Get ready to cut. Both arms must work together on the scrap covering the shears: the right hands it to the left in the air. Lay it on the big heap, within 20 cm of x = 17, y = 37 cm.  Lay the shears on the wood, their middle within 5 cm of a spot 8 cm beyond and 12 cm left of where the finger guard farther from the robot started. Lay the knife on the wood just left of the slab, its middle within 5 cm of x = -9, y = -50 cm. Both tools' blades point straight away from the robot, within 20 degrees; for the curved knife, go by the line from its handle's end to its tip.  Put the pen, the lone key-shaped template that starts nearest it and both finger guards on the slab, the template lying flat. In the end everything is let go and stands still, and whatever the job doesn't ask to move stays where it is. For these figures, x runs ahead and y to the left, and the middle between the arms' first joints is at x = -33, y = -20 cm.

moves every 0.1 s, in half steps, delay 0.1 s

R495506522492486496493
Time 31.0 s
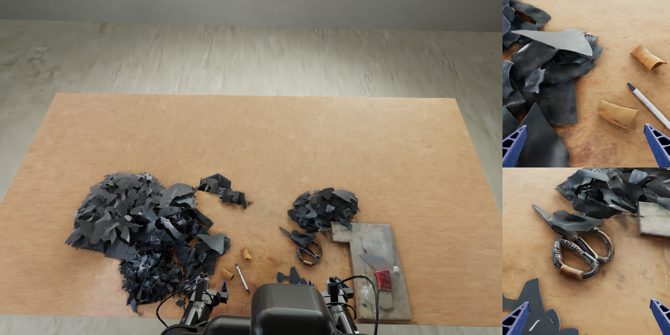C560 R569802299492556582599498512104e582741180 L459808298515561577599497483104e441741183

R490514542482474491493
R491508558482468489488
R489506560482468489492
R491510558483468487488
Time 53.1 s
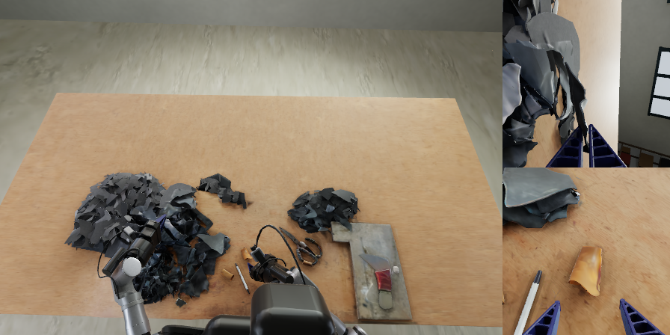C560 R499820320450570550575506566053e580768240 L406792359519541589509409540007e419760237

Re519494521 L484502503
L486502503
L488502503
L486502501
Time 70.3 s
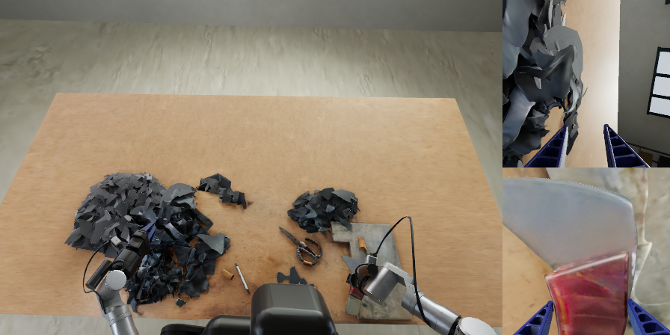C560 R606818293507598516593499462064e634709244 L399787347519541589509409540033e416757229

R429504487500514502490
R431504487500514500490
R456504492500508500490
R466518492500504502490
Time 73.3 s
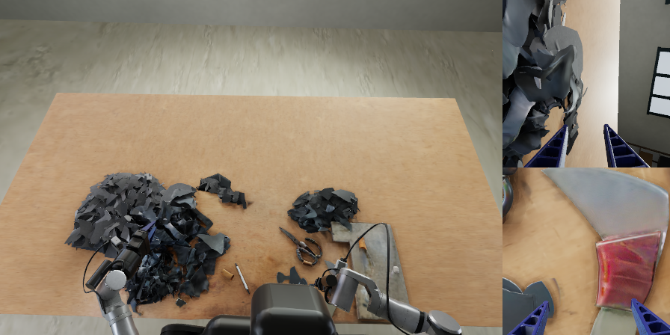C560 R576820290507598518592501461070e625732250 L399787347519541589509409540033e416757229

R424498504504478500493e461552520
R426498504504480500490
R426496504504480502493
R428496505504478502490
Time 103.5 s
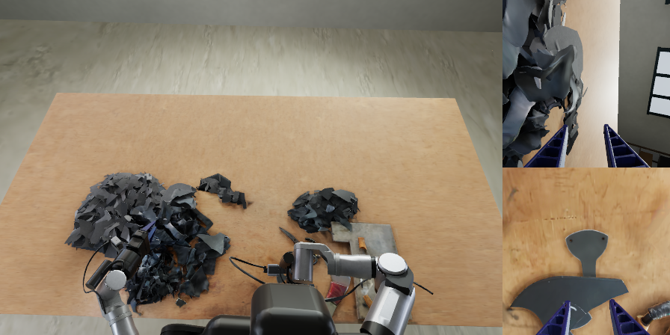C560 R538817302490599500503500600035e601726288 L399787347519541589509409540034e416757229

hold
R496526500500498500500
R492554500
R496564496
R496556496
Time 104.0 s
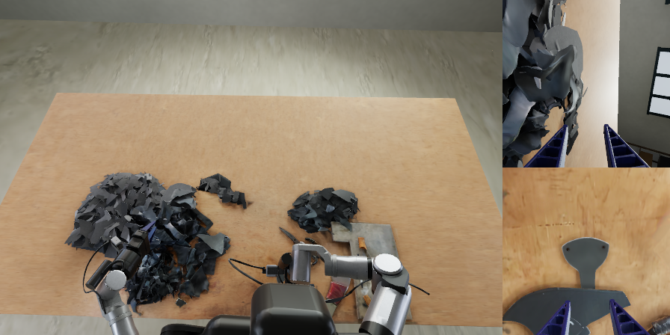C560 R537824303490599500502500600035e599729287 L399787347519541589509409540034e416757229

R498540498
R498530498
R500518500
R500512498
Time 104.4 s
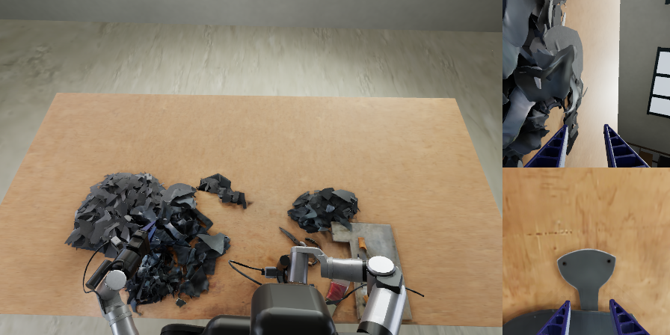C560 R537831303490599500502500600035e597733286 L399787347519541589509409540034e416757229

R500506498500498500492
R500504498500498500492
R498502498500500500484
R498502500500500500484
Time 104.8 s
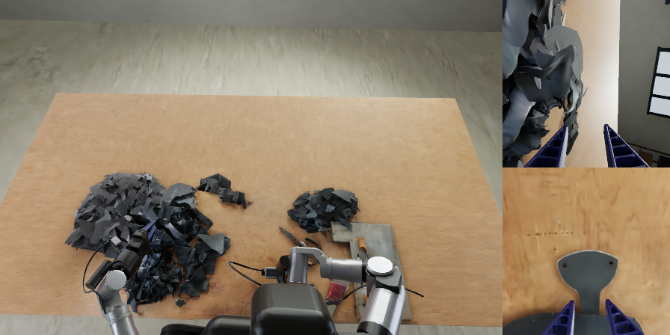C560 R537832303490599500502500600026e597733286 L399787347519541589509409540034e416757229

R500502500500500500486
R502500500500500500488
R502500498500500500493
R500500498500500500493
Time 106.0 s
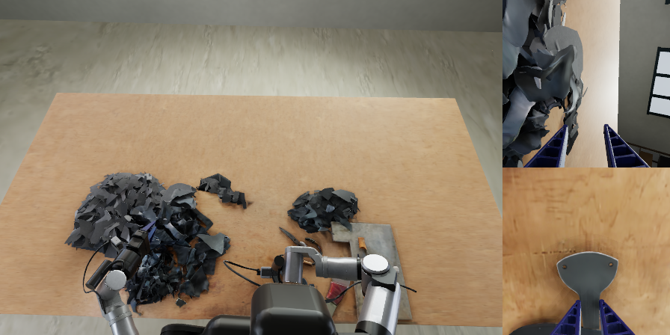C560 R532828302490600500502500600018e593733288 L399787347519541589509409540034e416757229

R496450506e510488502
R494482502
hold
hold
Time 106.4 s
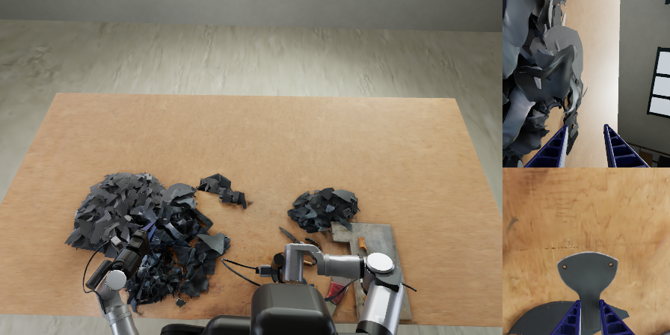C560 R531821302490599500502500600018e595731289 L399787347519541589509409540034e416757229

hold
R530498505500510500490
R560496509500522500490
R572496509500526500490
R566496507500526502490
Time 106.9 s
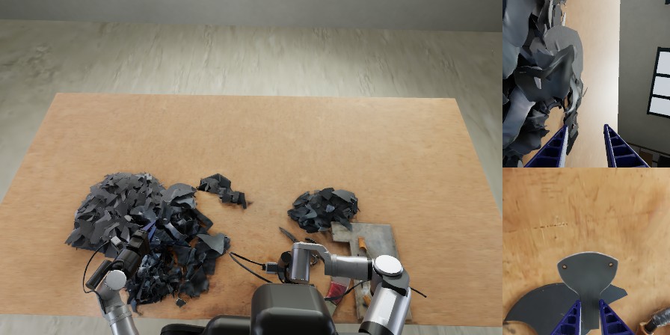C560 R539820304490600501512500599018e601729286 L399787347519541589509409540034e416757229

R568498509500526500490
R568498509500526500490
R568496509500526502490
R568496509500526500490
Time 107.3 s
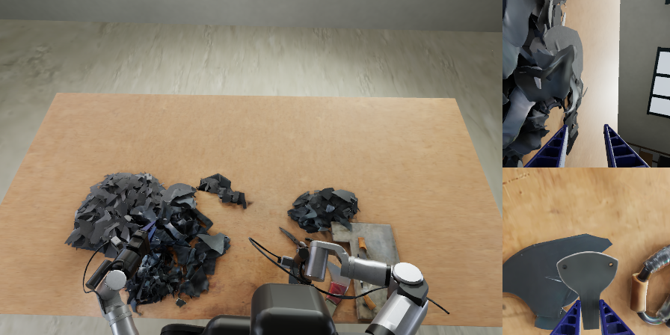C560 R555820306490599503532500595018e612725279 L399787347519541589509409540034e416757229

R568496509500526500490e540490460
R568496509500526502490e538490460
R572498509500528500490
R572498511500526500490
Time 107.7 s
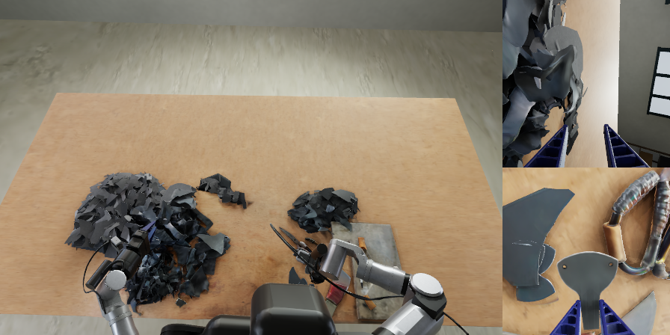C560 R568819307491599505548500588018e619722272 L399787347519541589509409540034e416757229

R570498509500526500490
R572496511502526500490
R570496511500526500490
R572498511500528500490
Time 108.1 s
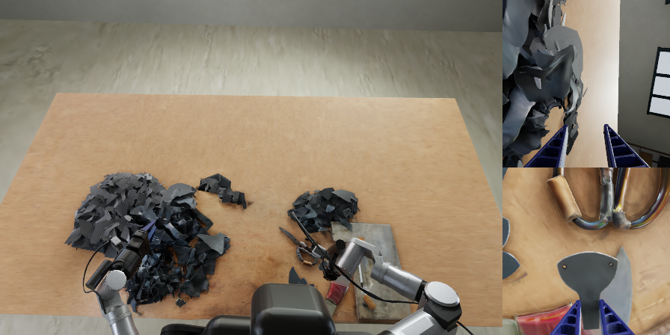C560 R582819309492599506563500578018e625717266 L399787347519541589509409540034e416757229

R571498513502528500490
R572498509500526500490
R572496511500526500490
R573496514500526498490
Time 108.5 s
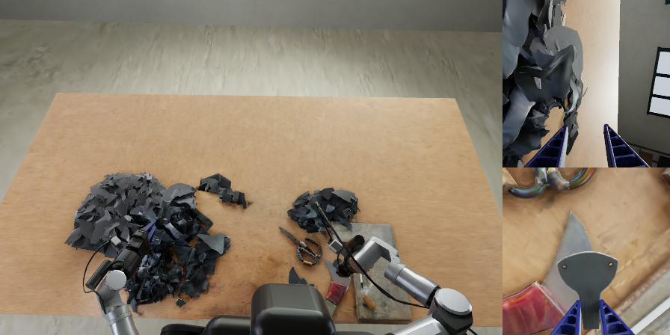C560 R596818311493599507577501564018e628713262 L399787347519541589509409540034e416757229

R574498512502526498490e509496478
R572498511502526500490e509500478
R574498510500528500490
R575496514500528500490
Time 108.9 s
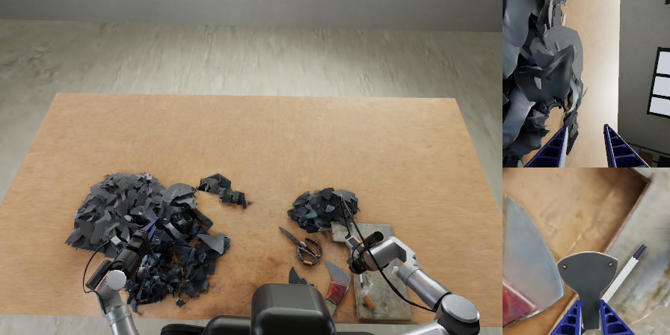C560 R611818313495599509587500548018e630712258 L399787347519541589509409540034e416757229

R574496512500526500490
R574496512502526498490
R546498508502516498490
R534512506500512500490
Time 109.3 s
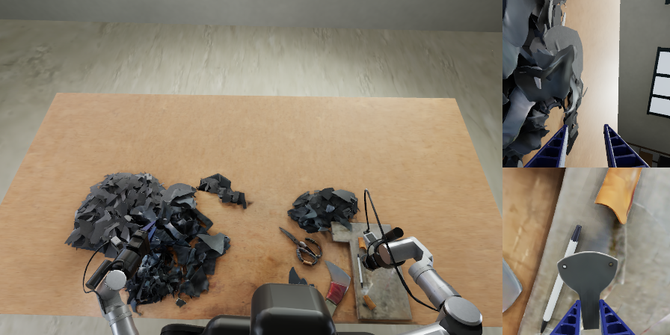C560 R625817315497600509595500532018e630711257 L399787347519541589509409540034e416757229

R532524508500514502490
R534524506500514500490
R518524503500506500490
R504526502
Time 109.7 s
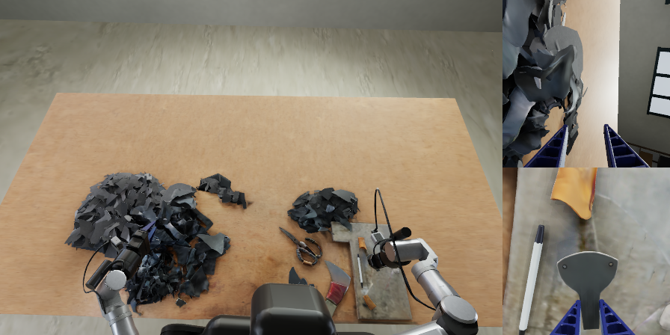C560 R631821316498600509597500524018e629714258 L399787347519541589509409540034e416757229

R498524502
R500520500
R500516500
R500514498
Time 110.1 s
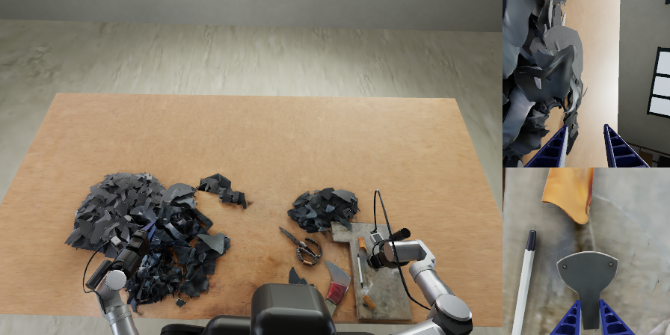C560 R631825316497600510597500524018e628717259 L399787347519541589509409540034e416757229

R500514500
R500514500
R498514500
R500510500
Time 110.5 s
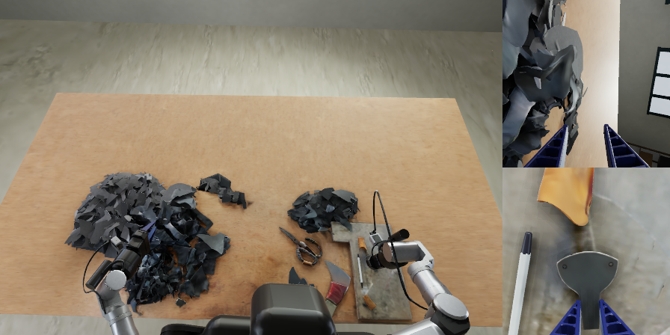C560 R631827316497600510597500524018e627719259 L399787347519541589509409540034e416757229

R500504498500500500516
R500502500502500500516
R498500500500500500512
hold
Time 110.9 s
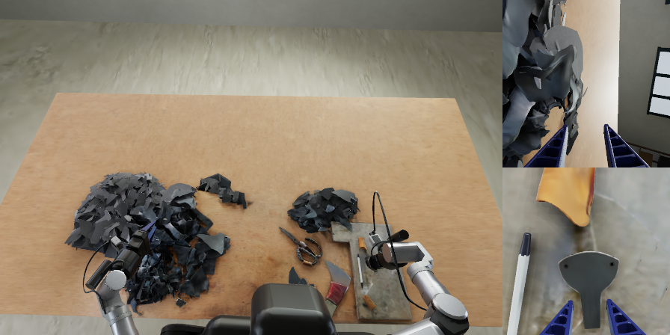C560 R631828316497599510597500524032e627719259 L399787347519541589509409540034e416757229

hold
hold
hold
R496466502
R492430502
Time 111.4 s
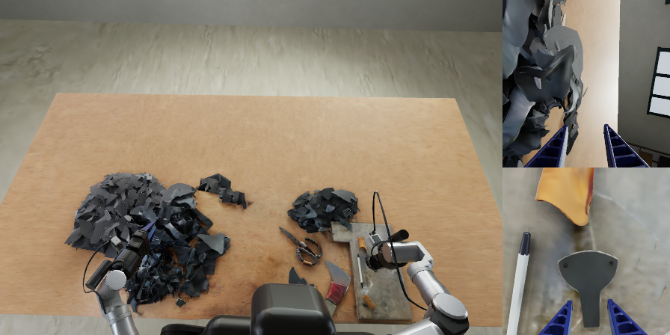C560 R631827315497600509597500524032e627718259 L399787347519541589509409540034e416757229

R471436513506488504500
R445466515508476510500
R433488515505472512505
R437494517507474512505
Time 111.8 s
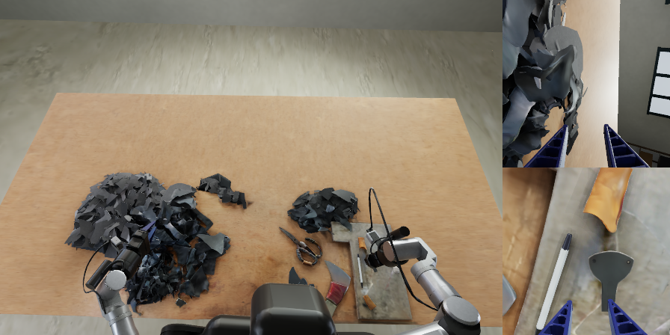C560 R624818317492599511594503534033e630712257 L399787347519541589509409540034e416757229

R433498519507474512506
R433500517505474512500
R431500517507474512500
R431498519507474512500
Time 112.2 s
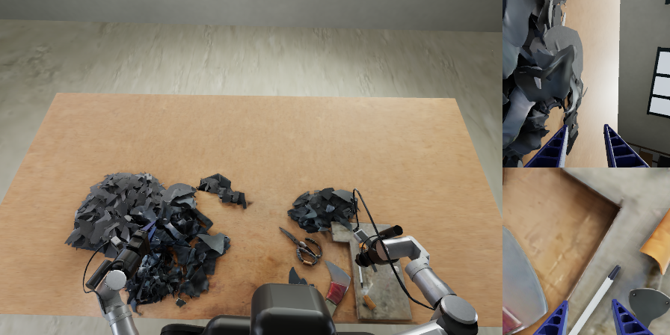C560 R611818321482597513585509552039e629714258 L399787347519541589509409540034e416757229

R431498517505474512505
R431498517505474512505e490528508
R435498519507474512505e488530507
R435498517507474512500
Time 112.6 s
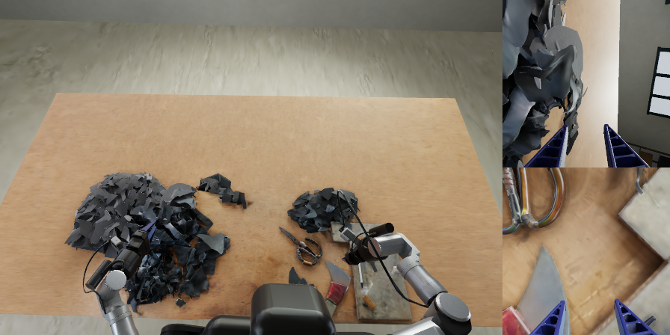C560 R597818324471595513572513568044e627718261 L399787347519541589509409540034e416757229

R435498515505474512500
R433498517505474512500
R441498517505478512500
R451496516506482510500
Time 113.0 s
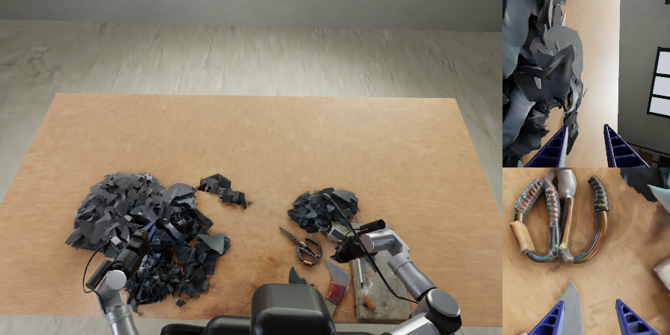C560 R584818327460591511557515581046e624723264 L399787347519541589509409540034e416757229

R461498512504486506500
R476498507502492504500
R480498505502492504500
R482498505502490504500
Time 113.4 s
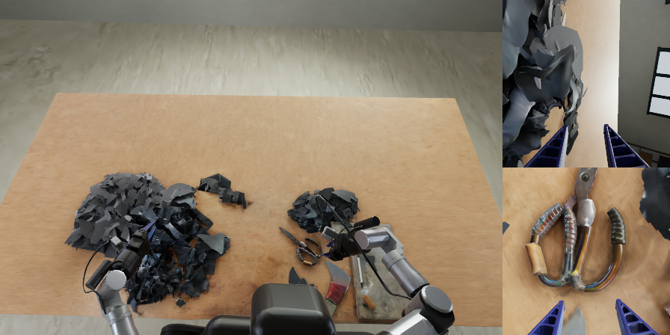C560 R577818329456589509549516586046e621726266 L399787347519541589509409540034e416757229

R478498505502492504500
R484498505502494502500
R486498505502494502500
R488498503502496502500
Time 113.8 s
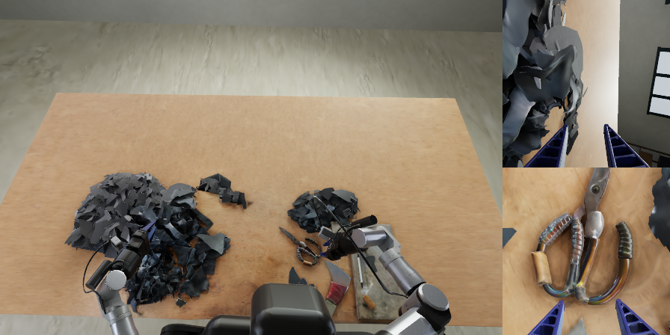C560 R574818330453588508544516589046e620727267 L399787347519541589509409540034e416757229

R488498503502496502500
R486498503502494504500e492514500
R488498503502496504500e492514502
R496500502
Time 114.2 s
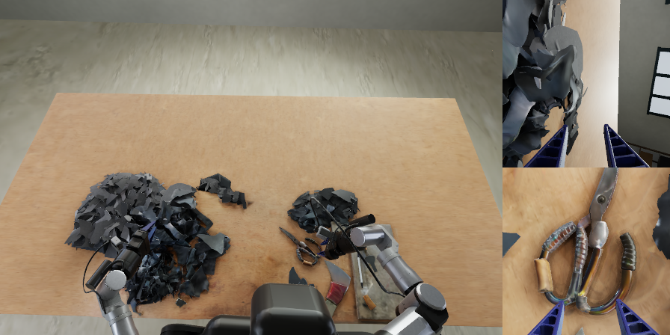C560 R571817330451587507540515590046e619729268 L399787347519541589509409540034e416757229

hold
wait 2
R482522503500502500500
R466546504500504500500
R464552500
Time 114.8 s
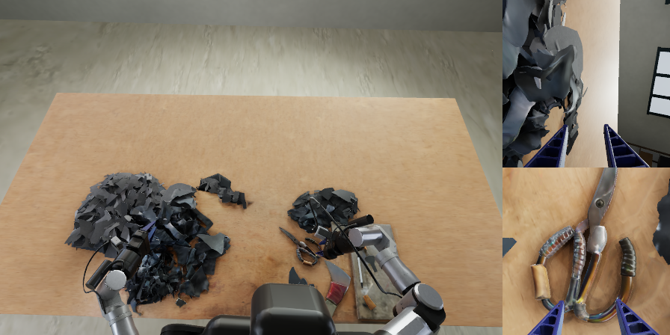C560 R569820331451587508541515590046e617731268 L399787347519541589509409540034e416757229

R474548501
R482536501
R486524501
R494514504
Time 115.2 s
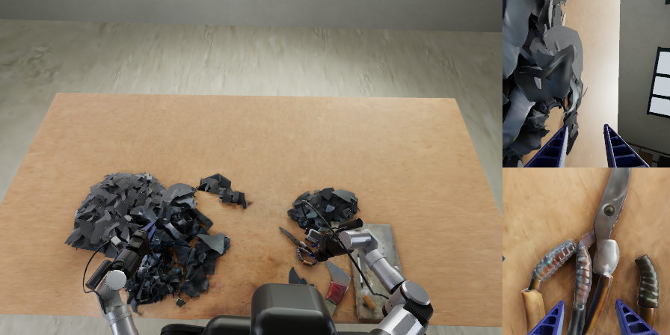C560 R563829331451587508542515589046e612736270 L399787347519541589509409540034e416757229

R496510502
R500504500500500500460
R500500500500500500460
R500500500500500500468
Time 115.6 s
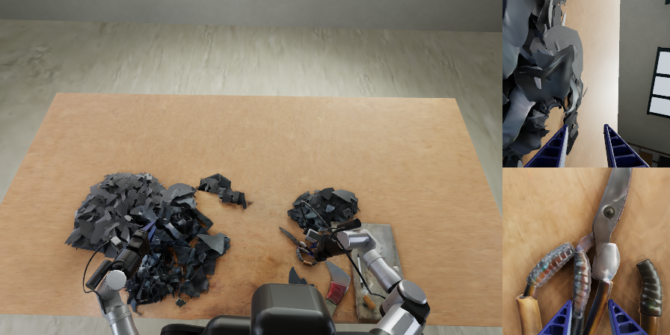C560 R562831331451587508542515589031e611737271 L399787347519541589509409540034e416757229

R500500500500500500472
R500500500500500500472
R500500500500500500472
R500480500
R500460500
R500432502
